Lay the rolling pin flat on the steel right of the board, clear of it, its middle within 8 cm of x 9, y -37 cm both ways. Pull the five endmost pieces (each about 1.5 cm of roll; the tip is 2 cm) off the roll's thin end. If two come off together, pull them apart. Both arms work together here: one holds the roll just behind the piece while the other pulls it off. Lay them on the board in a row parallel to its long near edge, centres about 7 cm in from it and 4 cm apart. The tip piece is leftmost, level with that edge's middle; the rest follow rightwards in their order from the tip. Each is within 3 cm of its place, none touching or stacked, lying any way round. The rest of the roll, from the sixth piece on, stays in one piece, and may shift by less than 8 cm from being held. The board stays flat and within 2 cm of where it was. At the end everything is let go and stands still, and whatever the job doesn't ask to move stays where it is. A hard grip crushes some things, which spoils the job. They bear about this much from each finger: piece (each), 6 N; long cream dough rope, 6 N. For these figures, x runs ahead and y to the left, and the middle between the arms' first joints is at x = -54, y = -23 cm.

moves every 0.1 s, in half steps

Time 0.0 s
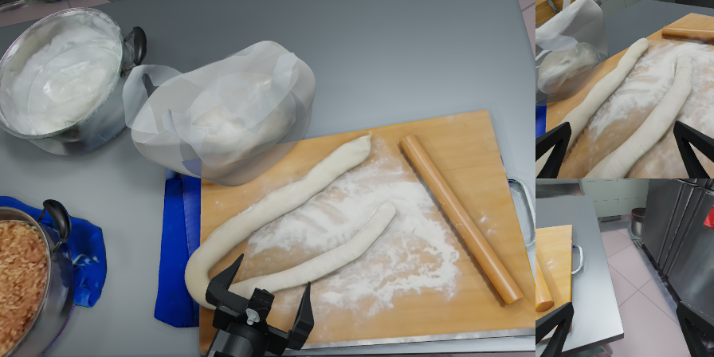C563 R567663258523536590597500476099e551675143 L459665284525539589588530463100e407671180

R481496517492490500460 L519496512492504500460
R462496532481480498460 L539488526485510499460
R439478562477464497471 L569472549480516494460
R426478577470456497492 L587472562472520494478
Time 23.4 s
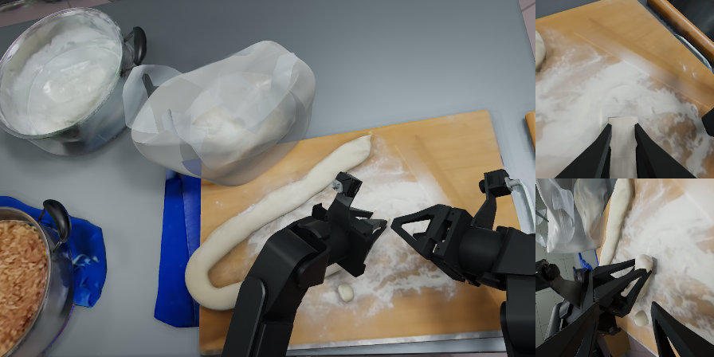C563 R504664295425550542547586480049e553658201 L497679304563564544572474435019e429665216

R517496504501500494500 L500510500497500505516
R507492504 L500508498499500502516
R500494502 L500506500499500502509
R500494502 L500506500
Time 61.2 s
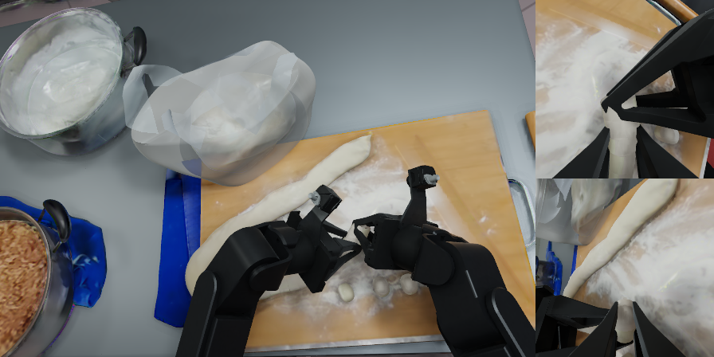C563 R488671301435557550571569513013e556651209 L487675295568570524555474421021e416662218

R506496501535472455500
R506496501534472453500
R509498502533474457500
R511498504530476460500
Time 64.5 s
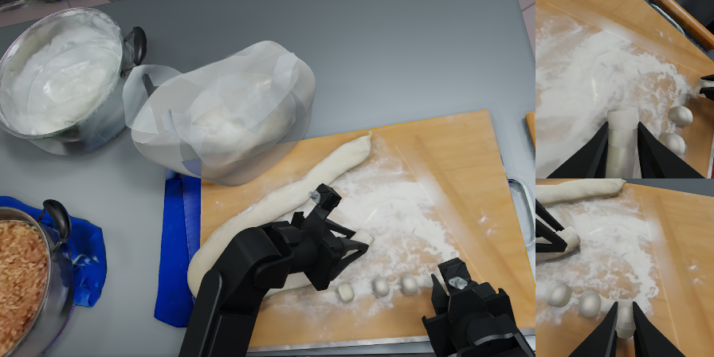C563 R514675282475561576595499531013e581652192 L489678296571566524556468423030e416662219

R487516499500502500521 L497500497500500502509
R491518496496500501521 L497496497
R495518495496500499512 L495498495515502511509
R497516497 L490500492532506521508
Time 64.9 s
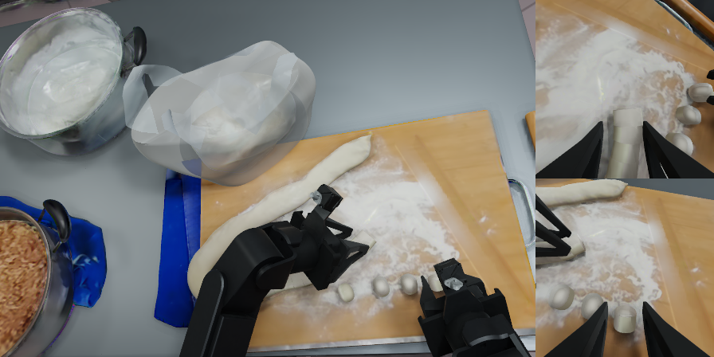C563 R514675282475560576595499531033e580652192 L488679297567568528558476422040e415662218

R495516497 L490500482537510524505
R495512497 L485504481537510526500
R495508497 L492504485522508515500
L499504486507504503500
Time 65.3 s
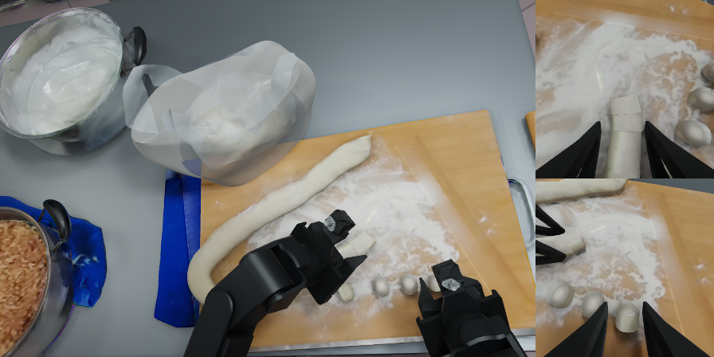C563 R513677282476561575595499531033e579653192 L487680295560570539556498417042e412662216

L499504494
L496508493
L496506493
L495504495
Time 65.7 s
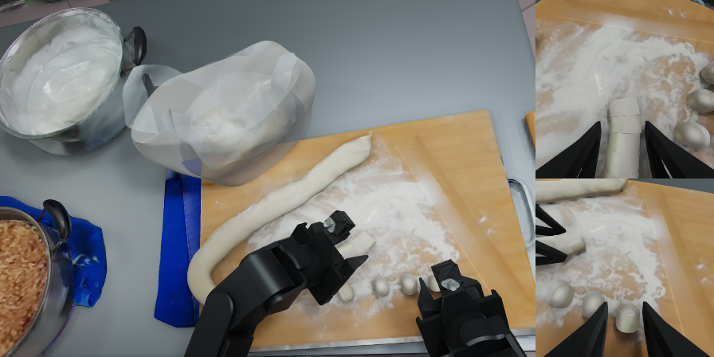C563 R513677282476561575595499531033e579653192 L487680295560570539556498417042e411662216

L495504495
L495504495
L495504495
L495504495
L497500497
hold
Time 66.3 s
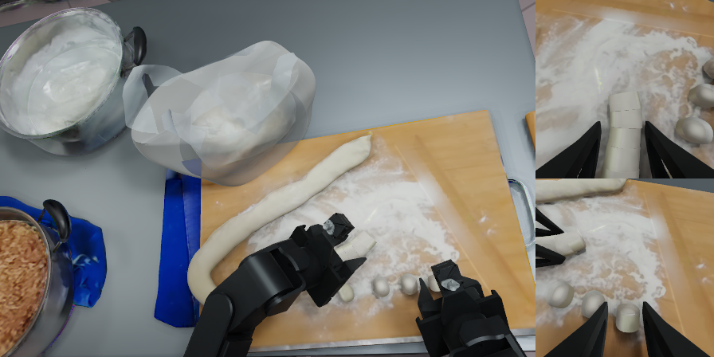C563 R513677282476561575595499531033e579653192 L486681294560570539556499417042e411662215

L501496498
hold
hold
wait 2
R500488500 L507500503500506500495
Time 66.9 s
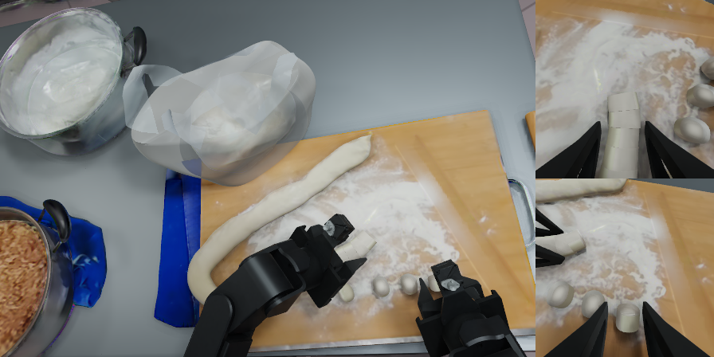C563 R513677281476562575595499531033e579653192 L487681294560570538555499416041e411662215

R500476500 L512500505500512500495
R497458503501502506500 L507500511498508500500
R491444504502502510500 L501502514
R480442509494508526517 L500498510498498499489
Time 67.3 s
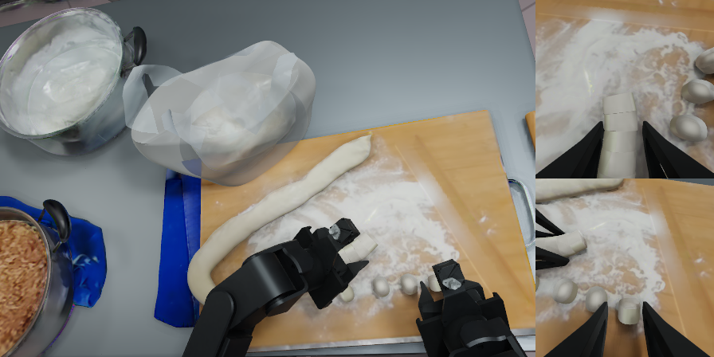C563 R513675280476565572596505528037e578653192 L487682293561571536550500414035e410661216

R470444513487514540517 L502498510500498498489
R466450514488518544510 L502496510500500498487
R467462510486518546500 L501498506498500499493
R470474505482516545500 L503498505
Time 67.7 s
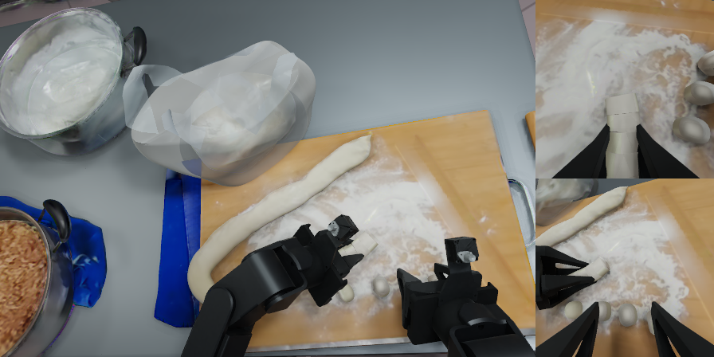C563 R506669282465564568592536513050e570657193 L487682294561570535551499414021e410661217

R474480504482518543500 L503496503
R476476510483520543500e440530491 L502494501
R473482508482518545500 L502488501503500497500
R471490509480518546500 L504480501500500490500
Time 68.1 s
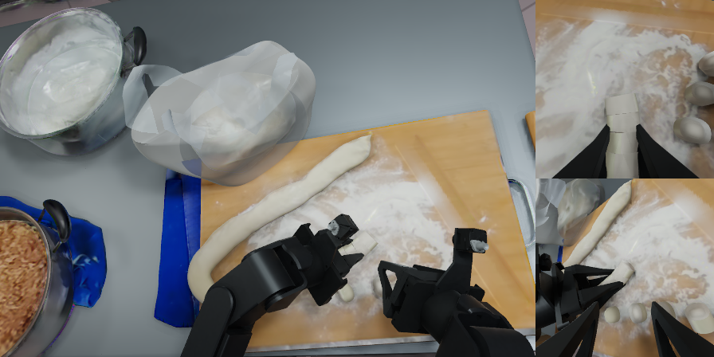C563 R500665283454561565577564496050e558663192 L488681294562570535550498414021e410661217

R480494513479520542500 L502476500495500487500
R479498517480520544500 L498474500485502481500
R476500520480520544500 L495470503476502477500
R481516525482516535500 L489476513474500477500
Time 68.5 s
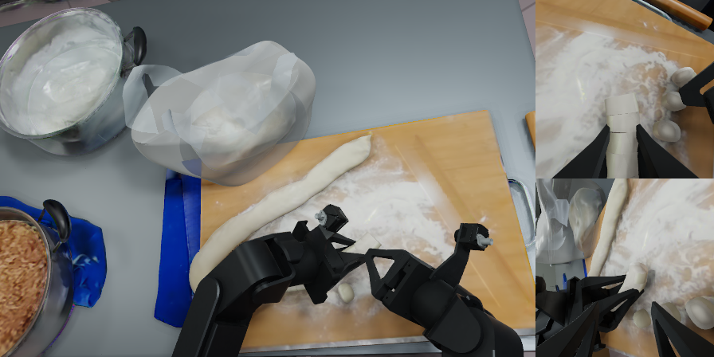C563 R495665286445555563553581477050e546666191 L489677292573564523546479414021e411660218

R487524530486512528500e473500506 L489478513474500475500
R497526523488510519500e496496507 L488490509475500483500
R505520519492506510500 L490496509481500488500
R505502513497504507500 L494496508490500492500
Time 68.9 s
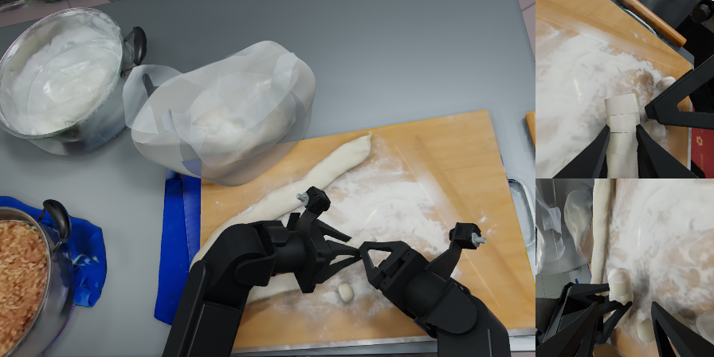C563 R493671289441553562542585467050e542666191 L488675293581558512541460418021e411659221

R505494511 L494496508
R502486508 L497494505
R504488507 L497492505
R504488507 L497492505
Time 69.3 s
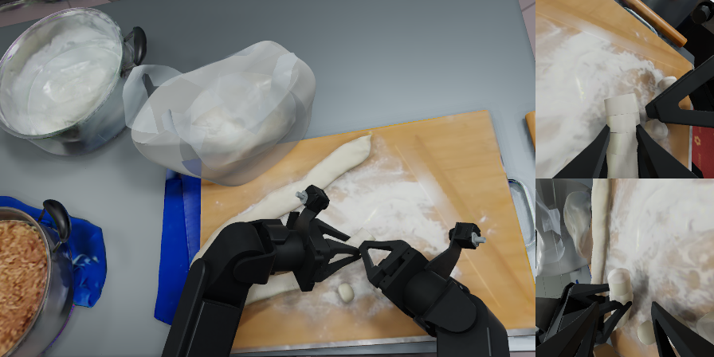C563 R493671290442553562541585467050e542666191 L488675293581558512541459419021e411659221

R504488507 L497492505
R504490507 L499492502
R503492505 L500494502
L500496502
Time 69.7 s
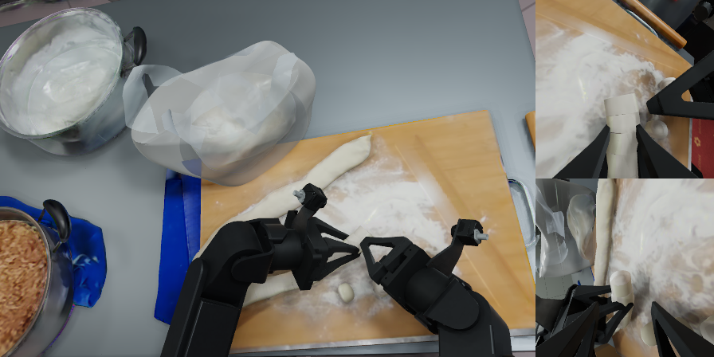C563 R493670290442552563541585467050e542666192 L487675293581557512541459419021e411659221

L502496501
hold
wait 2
R496500517491476490500
R492500535483452481500
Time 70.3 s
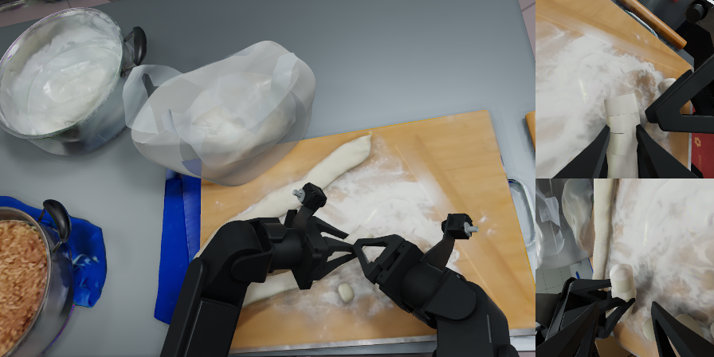C563 R490669291434555552546584469050e543663196 L487675294581557512541459419021e411659221

R504508550491472481500
R508532541495498489500
R488558503491500498500e501496504
R483544496492500500500e503496505
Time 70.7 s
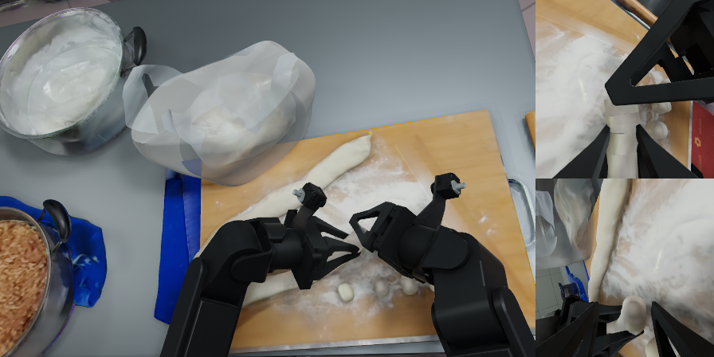C563 R489671299434559547552581471050e548655207 L487675294581557512541459419021e411659221

R495522497
R502512500
R504506499
R504504499
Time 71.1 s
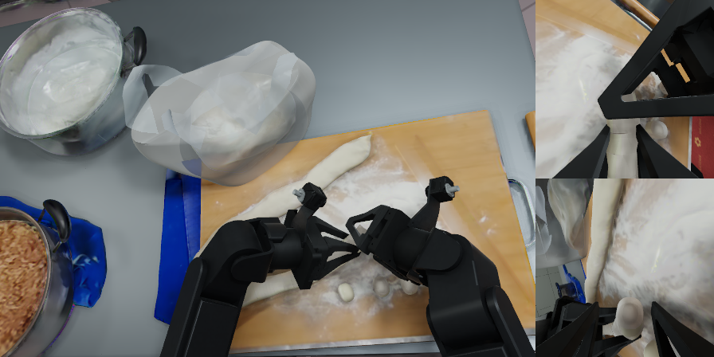C563 R489672299434560546552580470050e548655207 L487675294581557512541459419021e411659221

R504504499
R504504499
R504504499
R504504499
R506504499
R506504499
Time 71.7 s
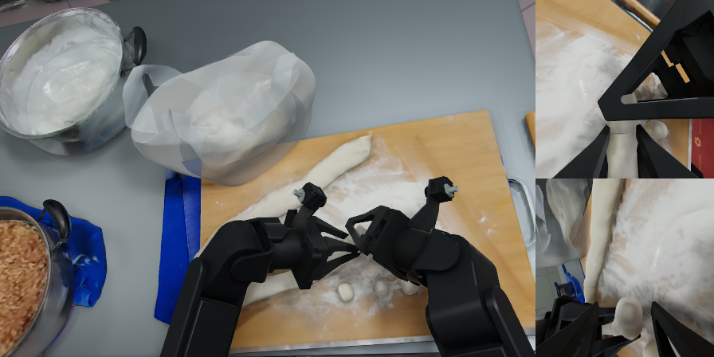C563 R489672299435560546553580471050e548655207 L487675294581557512541459419021e411659221

R504502499
hold
hold
hold
R498502500503496497469
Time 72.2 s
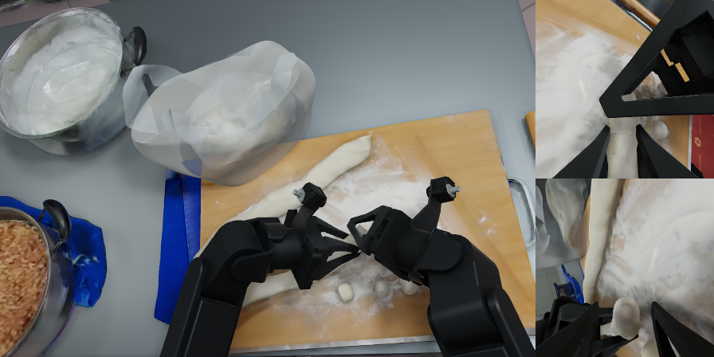C563 R489672299435560546553580471043e549655207 L487675294581557512541459419021e411659221

R500504500504494493469
R504506501501496494476
R505500503501500498494
R505500503
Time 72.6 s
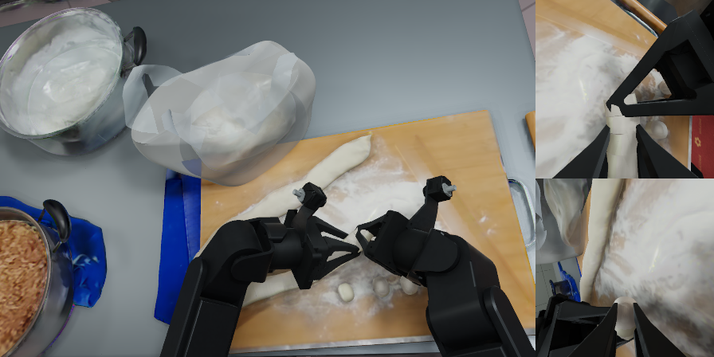C563 R489673298435561545556579473013e549654208 L487675294581557512541459419021e411659221

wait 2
R504502501
R502500501504494493500
R502500501509488486500
R503498503517482477500
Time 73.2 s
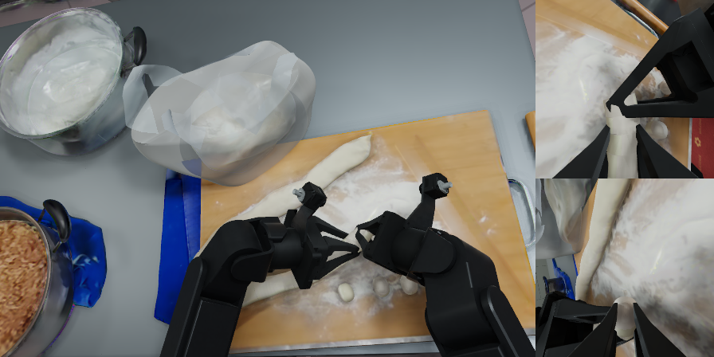C563 R489673298436563545562576481013e551653209 L487675294581557512541459419021e411659221

R503498503522476470500
R502498501524470463500e542460529
R503498503528468461500e542454531
R503498503529466458500
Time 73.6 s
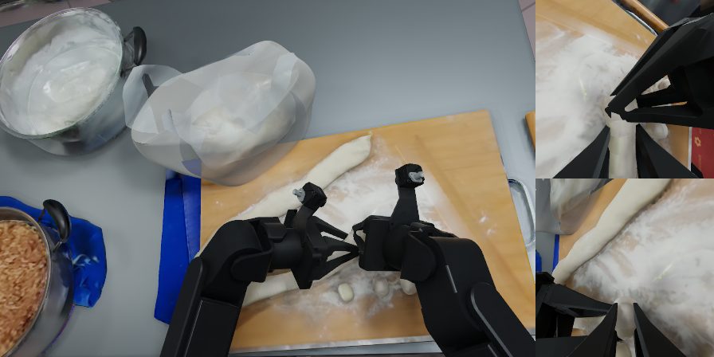C563 R488672299443569544580558511013e558646214 L487675294581557512541459419021e411659221

R503498503531466458500
R505496503528468461500
R505496503524472463500
R514494507513484478500
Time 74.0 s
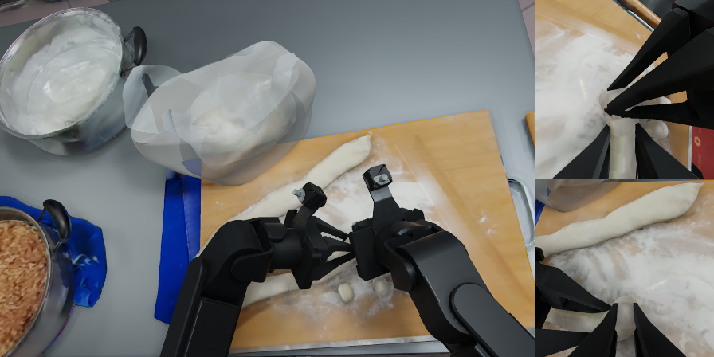C563 R489672300453575547587531538013e562639218 L487675294581557512541459419021e411659221

R518490508503494495500
R524484505496506507500
R533478502489512513500
R521480501493508512500
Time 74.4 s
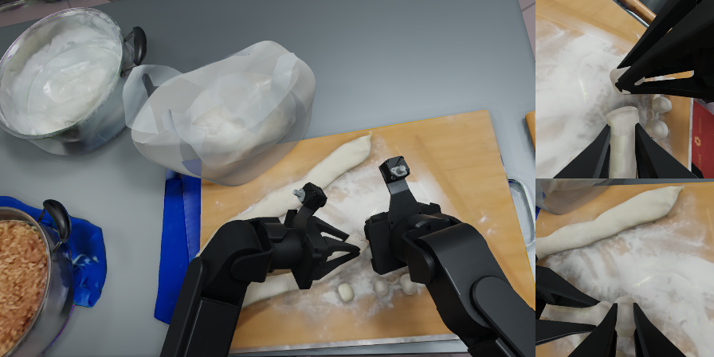C563 R495670301453575546588534534013e565638218 L487675294581557512541459419021e411659221

R504486501
R489492496
R489492496
R489492496
R489494496
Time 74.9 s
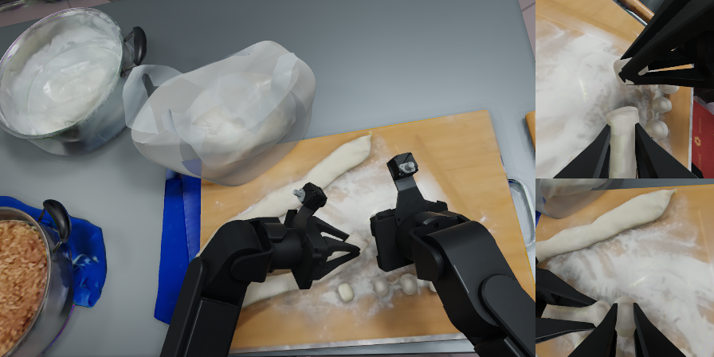C563 R495669301452575547587536533013e566638217 L487675294581557512541459419021e411659221

R491494498
R495496497
R496498499
hold
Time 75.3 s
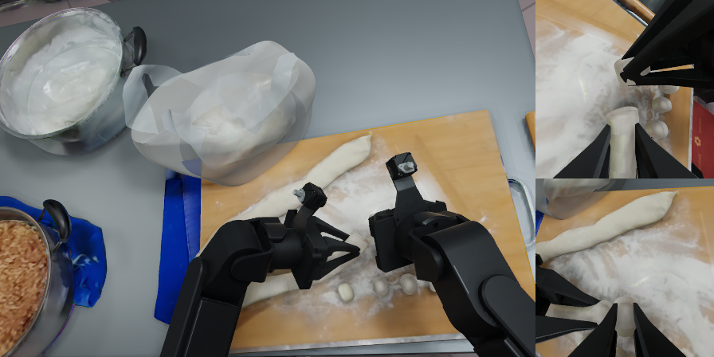C563 R495668301452574547587536533013e567638217 L487675294581557512541459419021e411659221

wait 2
R520504487507502494500 L500502500508498506500
R540506476512504491500 L500504500517498510500
R571514454521504483500 L503502497526498516500
R598526444524506478500 L503512493530496522500
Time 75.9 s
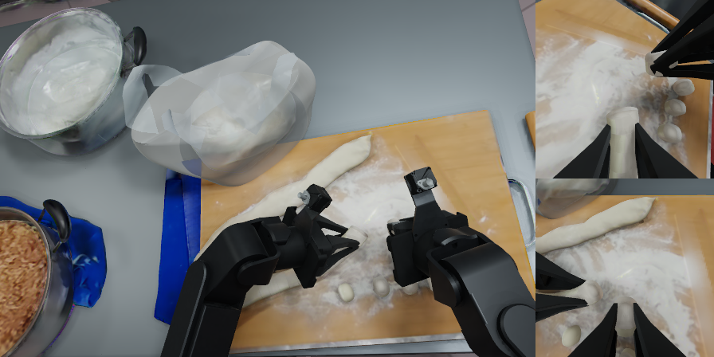C563 R504668297459571557591526534013e573640211 L487675296574562524547476415021e411659220

R597526432524504480500 L505518486528498522500
R589520434526506479500 L505522488526500525500
R568518441523504482500e553522422 L505522488517500519500
R553522446519502483500e539520429 L505522486509502512500
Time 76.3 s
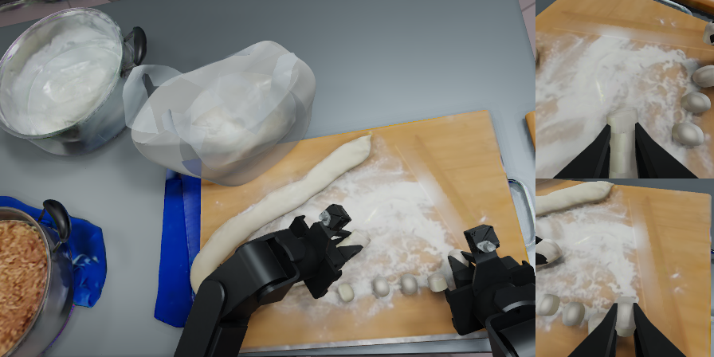C563 R521673286472565570595507532013e586644196 L487678296564568536551497414021e411660218

R524528463514502489500 L502522489504502509500
R505528478510502491500 L502522489497500507500
R494524491507500494500 L500518492497500505516
R489524490 L500514492499500502516
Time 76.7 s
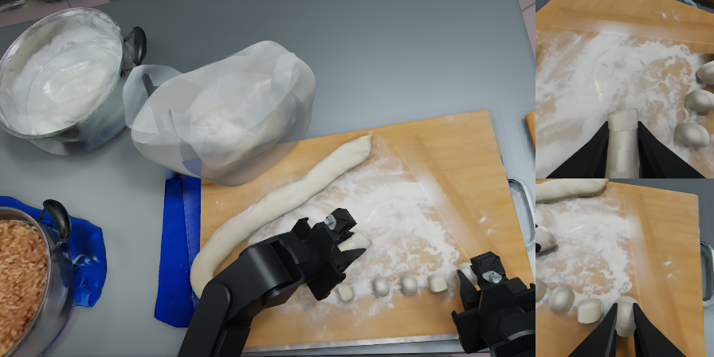C563 R523676283475561575595500531013e587647191 L488679296562569537551500414031e411660218

R495516495500500498521 L499514494499500502510
R497510497500500498521 L500514492
R495510497500500498512 L500514492
R497510497 L500514492
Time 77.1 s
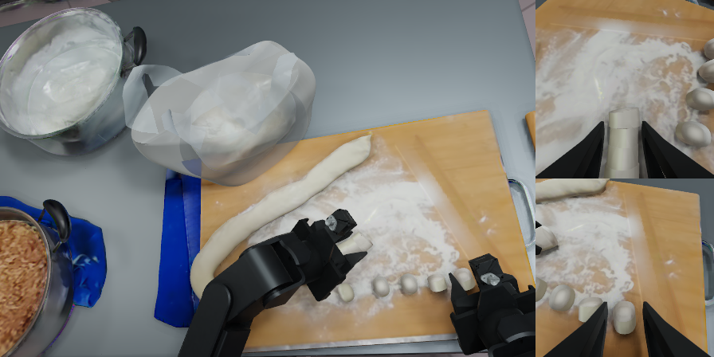C563 R523676283476561576595500531033e587647190 L487680296562569537551500414036e411660218

R497510497 L501510494
R497512497 L501506498
R497510497 L500502498
R500506500 L497484497
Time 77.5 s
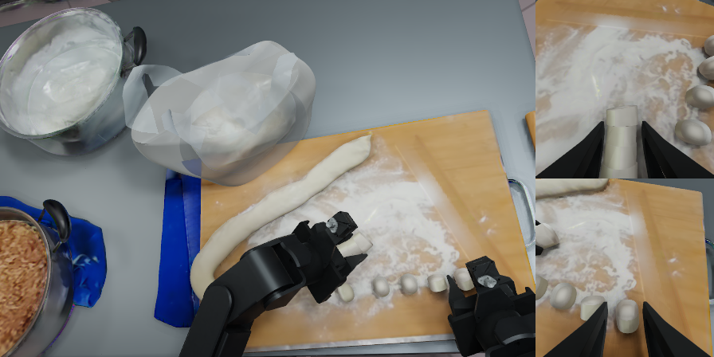C563 R522677282475561575595500531033e587648190 L487681295561571536551500414036e410661218

L495464495
R502490501 L482434502
R502476500 L465416510
R504454499 L439416527506498499500
